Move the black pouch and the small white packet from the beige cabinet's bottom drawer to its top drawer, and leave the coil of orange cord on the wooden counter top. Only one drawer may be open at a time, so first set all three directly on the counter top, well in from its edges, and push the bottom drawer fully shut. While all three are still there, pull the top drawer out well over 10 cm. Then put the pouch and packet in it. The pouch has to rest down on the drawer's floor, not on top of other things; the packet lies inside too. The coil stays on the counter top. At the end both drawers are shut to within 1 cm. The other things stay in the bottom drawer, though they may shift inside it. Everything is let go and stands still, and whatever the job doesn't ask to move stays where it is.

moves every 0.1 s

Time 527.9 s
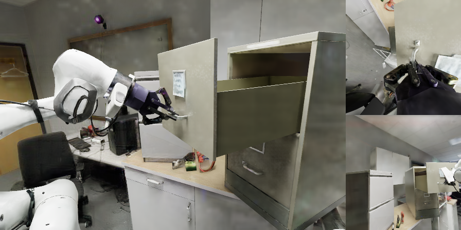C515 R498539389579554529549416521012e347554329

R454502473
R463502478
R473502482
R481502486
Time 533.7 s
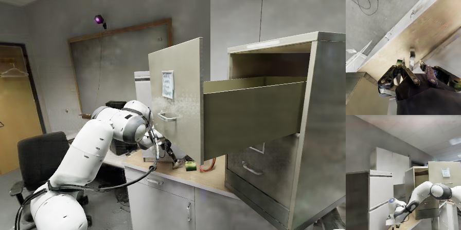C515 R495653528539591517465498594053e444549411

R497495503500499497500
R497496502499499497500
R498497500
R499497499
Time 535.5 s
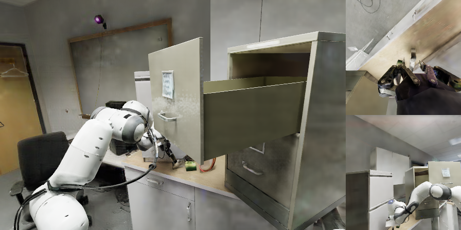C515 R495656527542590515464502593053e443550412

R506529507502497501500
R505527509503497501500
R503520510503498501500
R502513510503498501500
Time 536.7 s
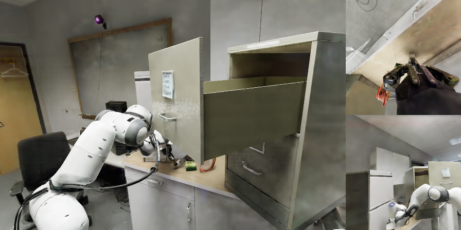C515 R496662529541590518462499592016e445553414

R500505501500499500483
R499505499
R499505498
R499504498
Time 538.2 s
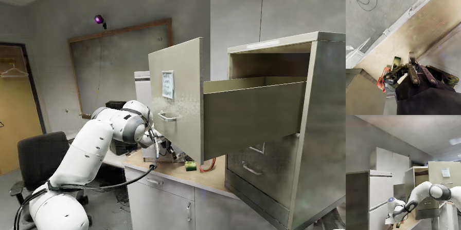C515 R495647532540590519461498592015e442549412

R473379502502495502490
R473381500502494502490
R479384493502494502490
R484387486502494502490
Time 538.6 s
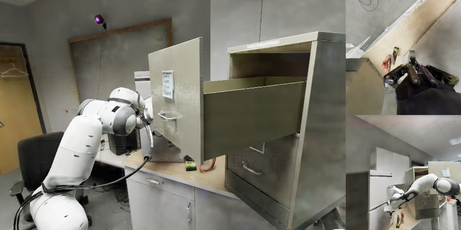C515 R490617532538590521458496591015e435539404

R492391476502495501490
R497394468502497501490
R502400458
R504405449500499501490
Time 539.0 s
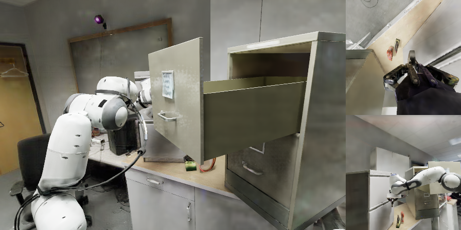C515 R493588527539589526457493590015e430532396

R506410444499500500490
R507413441499500500490
R508416438499500500490
R509418437500501500490
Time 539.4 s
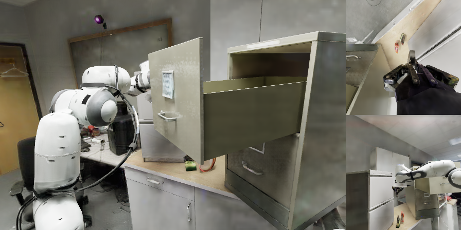C515 R500563513541587527458492590015e425526388

R511419436
R511420436500501500490
R510420438500500500490
R509421439500500500490
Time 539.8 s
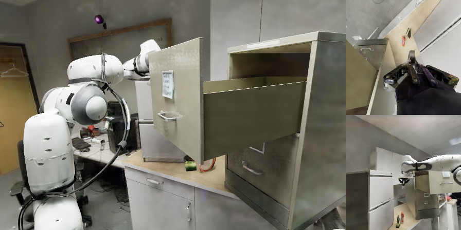C515 R508541497544586526461492592015e422523381

R509423439501500501490
R509424440501500501490
R509426438502499502490
R509427438502499502490
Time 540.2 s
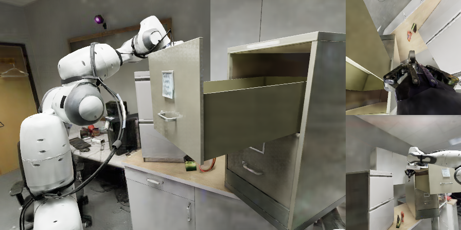C515 R516519479547584526464491593015e422523379

R509431435503498503490
R510434434504497503490
R510446429506496505490
R511455425507495506490
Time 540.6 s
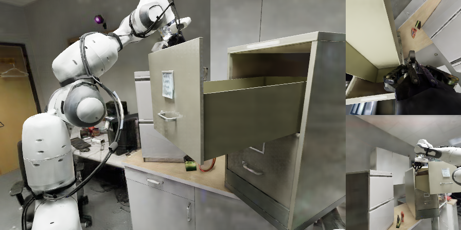C515 R522501458546584528466487593015e426523377

R504479421505494511490
R497498420503493516490
R483527429497492524490
R471547438492492530490
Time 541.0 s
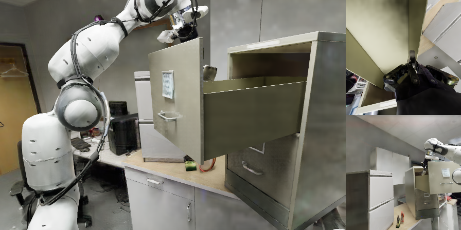C515 R526504433531590529468481593015e430524372

R463558456489491533490
R462561471487491533490
R467548483490492527490
R472534489493493521490
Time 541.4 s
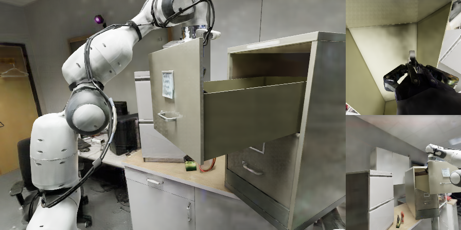C515 R520522423503598518469484594015e436526372

R477514494497495512490
R479499495500496507490
R480490496502496503490
R480487497503496502490
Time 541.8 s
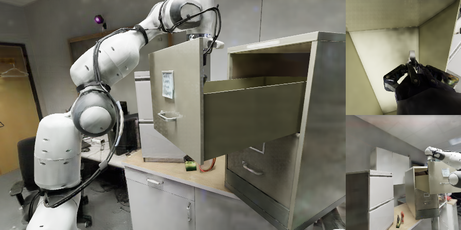C515 R519528422493599513469485594015e440527374

R482487498503496502490
R482488497502496502490
R485490496502497501490
R490493497
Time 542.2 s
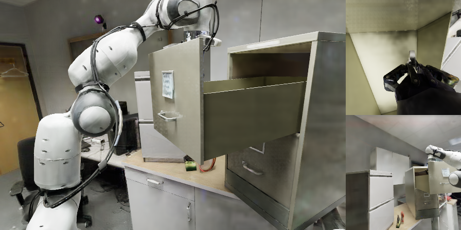C515 R515526422492599515467483593015e439527373

R494497498
R497500499
R499503501
R500504501
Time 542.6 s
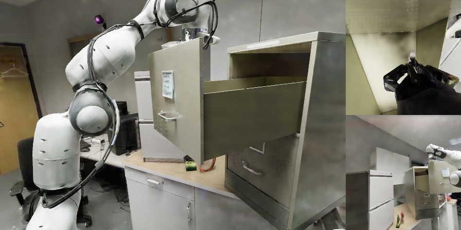C515 R514525421492598516466482592015e439527373

R500503501
R500502501
hold
hold
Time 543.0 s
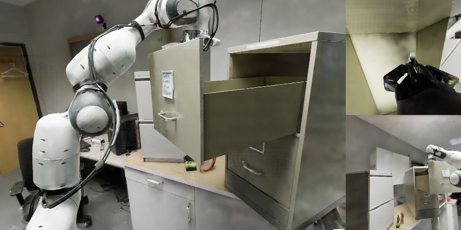C515 R514526421490598515466482592015e438527373

hold
R502499500
R503499501
R503500501
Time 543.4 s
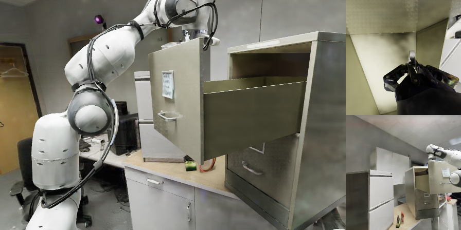C515 R513525421491598515466482592015e438526372

R502500501
hold
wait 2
R496510498497501503490
R492520496494502506490
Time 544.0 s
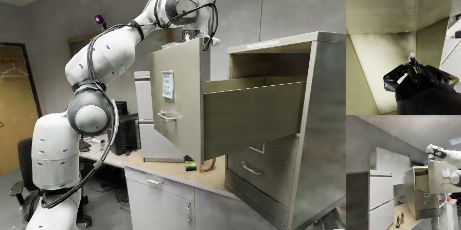C515 R514526421490598515466482592015e438526372

R486530493491502509490
R482536491488503511490
R482533491489503509490
R483527492490503507490
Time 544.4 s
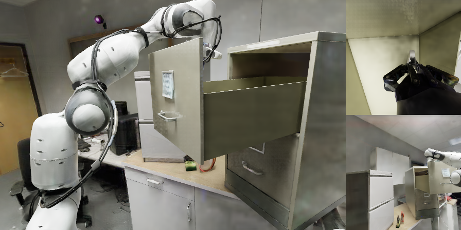C515 R511536420481598508468486594015e436526372

R486520493493503504490
R489515494495502501490
R491513494495502501490
R492513494495502502490
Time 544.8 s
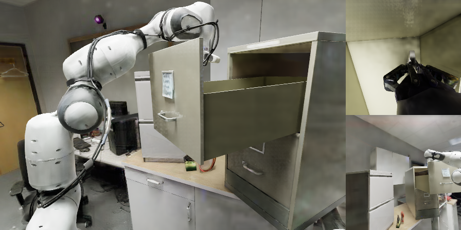C515 R509538420481598507469487594015e433524371

R494512495495502502520
R496512495495502502520
R497511495495502502520
R499508496496501501511
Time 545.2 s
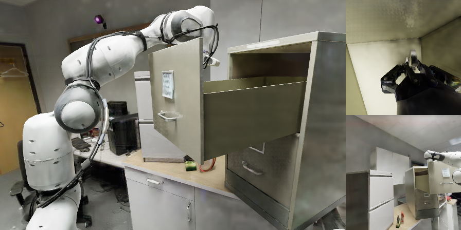C515 R509541419478598505470489595034e431524371

R499502498
R499498500
R499496500
R500496499
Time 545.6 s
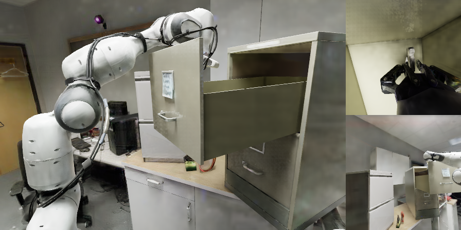C515 R508541419479598503470491595034e431524371

R501497499
R501498499
hold
hold
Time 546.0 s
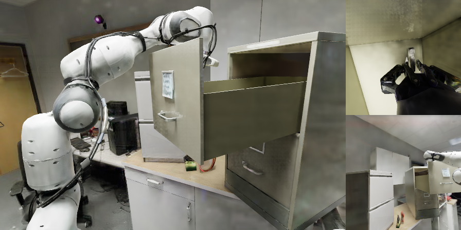C515 R508541419479598503471491595034e431523371

R501500502
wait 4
R508485503504500497500
R515469506507500493500
R525446517514500485500
R533430528519499478500
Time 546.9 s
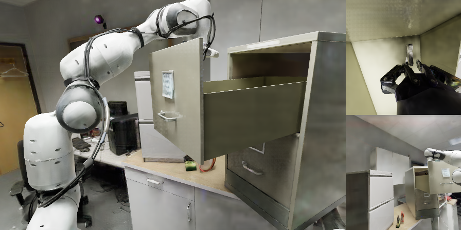C515 R512532420489599509470488595034e432524371

R537424543523499473500
R537424554525499470500
R530441570523497473505
R521457582520496478505
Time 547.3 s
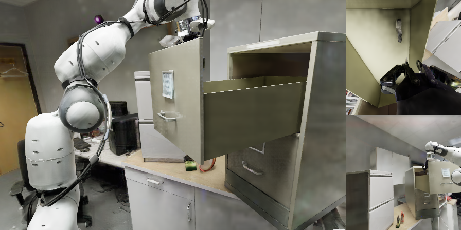C515 R524510436520593531463478590037e432524373

R507480592514494487510
R497498596510493494506
R494519594506494498510
R495532590503496500505
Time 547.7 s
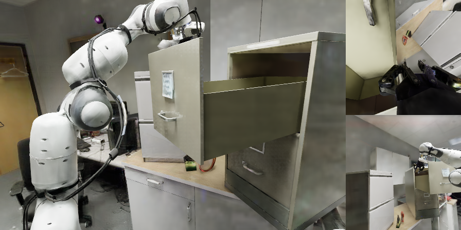C515 R522508464525587543454472584048e433526378

R495547582501499501506
R493557575500501502500
R490566566499503503500
R487571559499504503500
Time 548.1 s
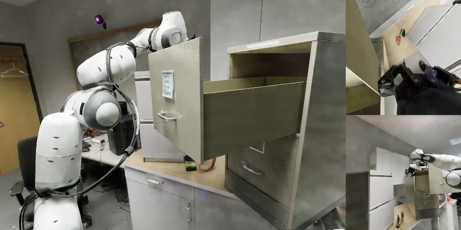C515 R520524488523587544453470583052e433528384

R485576553499505503500
R484579548498506503500
R483582544498507503500
R483583542498507503500
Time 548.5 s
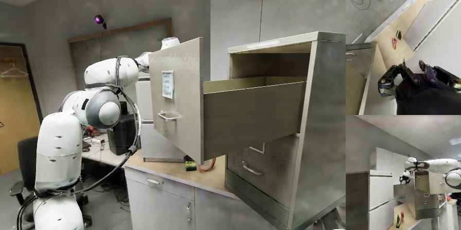C515 R516547506522588543458469585052e432528387

R484584541498508503500
R485584541498508503500
R487585539497509503500
R489586538497509503500
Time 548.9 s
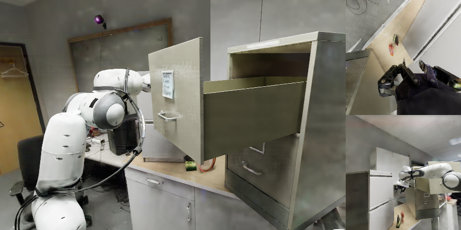C515 R511572519523589539464470589052e433531393

R492588535496509502500
R496589532495510502500
R501588524493510502500
R506586518492511501500
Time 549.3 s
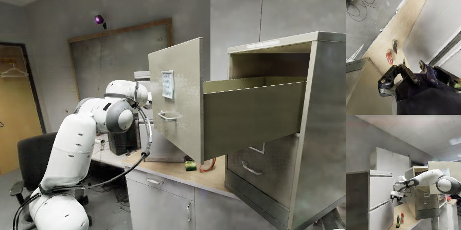C515 R507599528523592532472475593052e436537402

R513582507489511501500
R519578499488511500500
R525571488486511500500
R529567478484512499500
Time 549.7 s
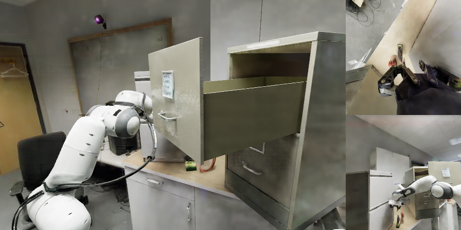C515 R511623528526595518480487597052e440546410

R526551477485510499500
R522537481488509500500
R514520488492506500500
R508508493495504500500
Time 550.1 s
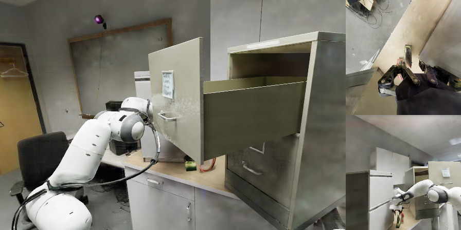C515 R516636523527596507486497599052e442552415

R505501495497503500500
R503499496497503500500
R503499495497503500500
R503501495497503500500
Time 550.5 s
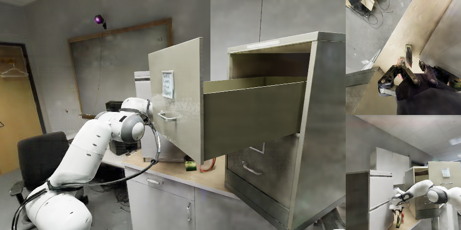C515 R517635523527596505487498599052e442553415

R503502496498503500500
R502502498
R501502499
hold
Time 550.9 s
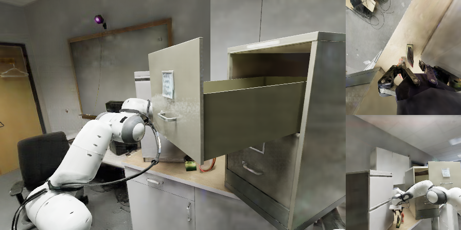C515 R517636522527596503489500599052e442554416

hold
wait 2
R503512500
R507524500500499501500
R509530501
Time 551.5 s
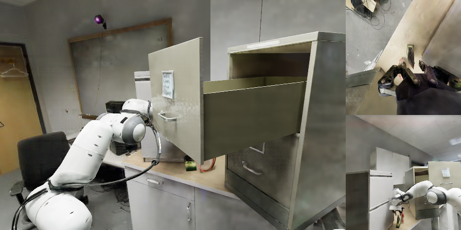C515 R518638521527596502490501599052e443555417

R510531503
R510527505
R510522506503498500500
R508513506503498500500
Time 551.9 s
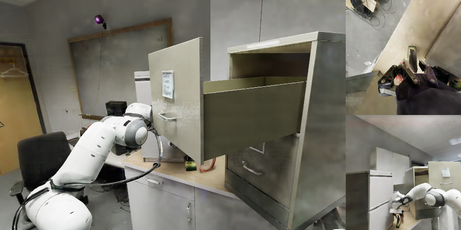C515 R520647521527596501490502599052e444558418

R506506505503498500500
R505501505503498500460
R504499504503498500460
R504500504503498500460
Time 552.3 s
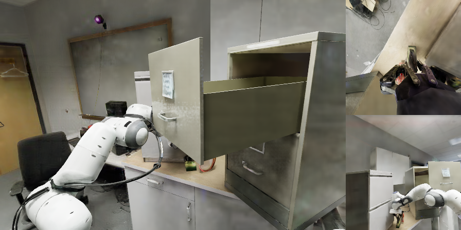C515 R520648522527596501490502599039e445559419

R504501503503498500461
R503501501502499500471
R502502500501499500481
R499502500500499501483
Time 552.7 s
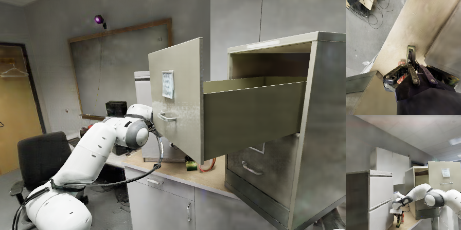C515 R522647522527596503490500599017e445559419

R498502500500498501483
R497502500500499501483
R497502500
R497502500
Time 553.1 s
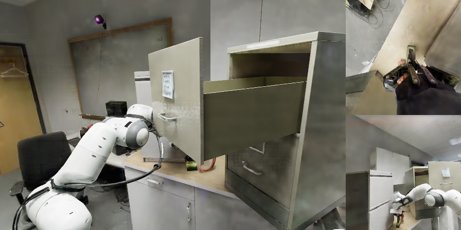C515 R522647522527596504489500599017e445559418

R497502500
R497502500
R497502500
R497502500
R497485499500499500490
R497468499
R494440497498491499490
R493413493496484498490
R490393487494477497490
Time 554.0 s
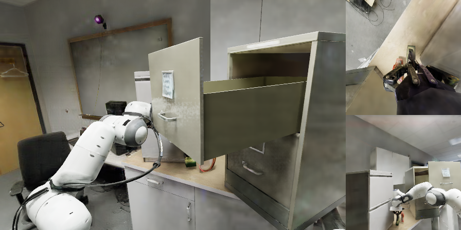C515 R520637524527596506478500598017e444555416

R488385482493472496490
R486386479492469496490
R486390477492468495490
R488395473491468494490
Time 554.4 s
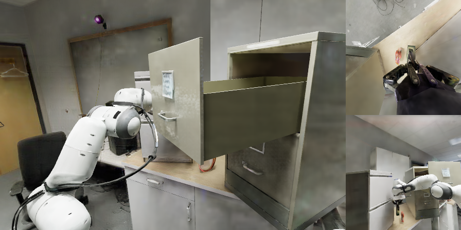C515 R515605521529595510448507585017e439545409

R491398471491469493490
R494399466491470491490
R496399464492470490490
R497400460492471488490
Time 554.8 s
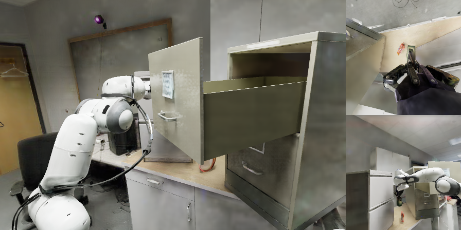C515 R513578515533593514425517563017e434536401

R498400456492471487490
R499401453492472486490
R499402451492473486490
R500404449493473485490
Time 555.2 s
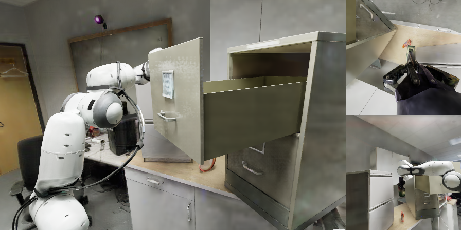C515 R512551505541589520413532537017e429529392

R501405448493474485490
R501406446494474486490
R500407446494474486490
R500409445494473487490
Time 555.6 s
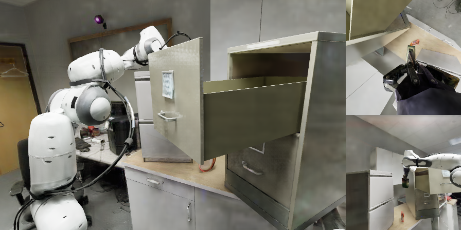C515 R513525492549583526413548510017e424525384

R499411444494473488490
R501414439494472489490
R502417436494472490490
R506424429494471490490
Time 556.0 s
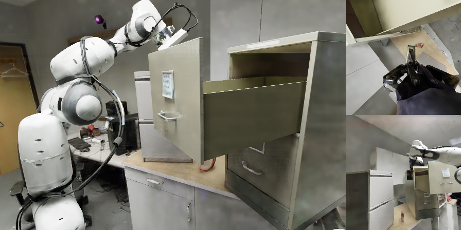C515 R514504478551579533420558485017e421523378

R508430424493471491490
R510444417492472492490
R512455413492473493490
R514473411491476495490
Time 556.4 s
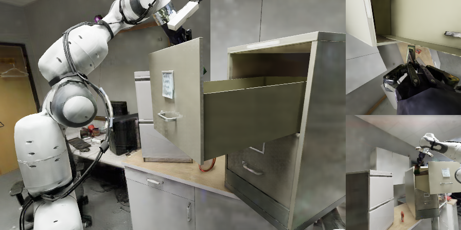C515 R518487451547579540434561456017e423522373

R515487409491479496490
R513502409491481500490
R511512410491483503490
R507526414491485509490
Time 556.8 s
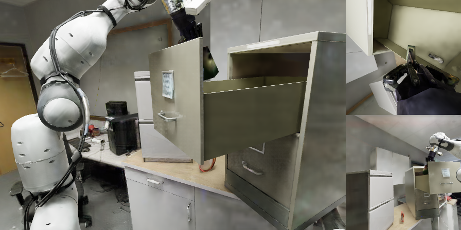C515 R525490424540584538443555439016e425522367

R504536419491487513490
R499551433491490521490
R498562446491492526490
R497564462492494527490
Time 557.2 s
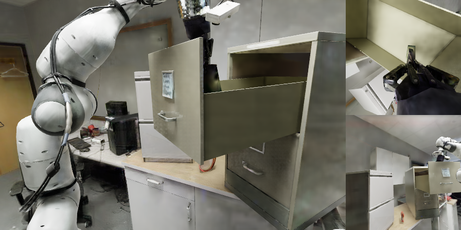C515 R525508402516594530439534429016e430523364

R498560472493495526490
R497552480494496523490
R495545485495496520490
R494534490497497515490
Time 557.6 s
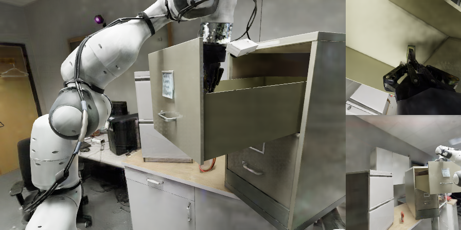C515 R526526396493597524435514425016e439526365

R492526493498497511490
R491517494500498507490
R489512494500498504490
R489503494
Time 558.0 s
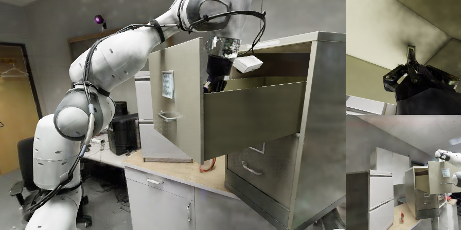C515 R527535395483596522436506424016e441527365

R489500495
R490500495500499501521
R491499495500500501521
R491499496499500501521
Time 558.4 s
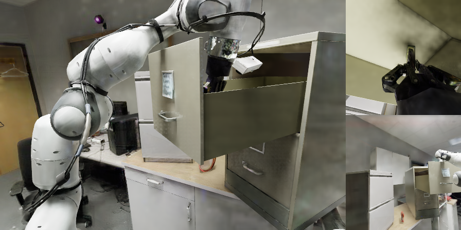C515 R526536395483596522436506424029e439526365

R492498496499500501512
R493496496
R494495497
R495495497
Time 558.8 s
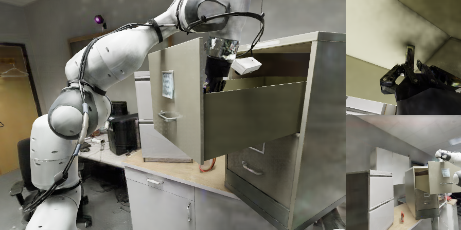C515 R525536394482596522436506424037e438526365

R496497498
hold
hold
R501502501
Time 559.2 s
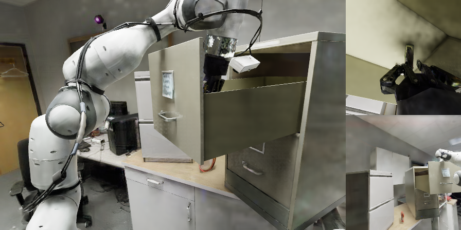C515 R524535393482596522436505423037e437525365

R502501501
R502501501
hold
R502501500
R502501500
R502501500
hold
R501483497495501494500
R500466494490502488500
R500438494491500477492
R499416497494498469492
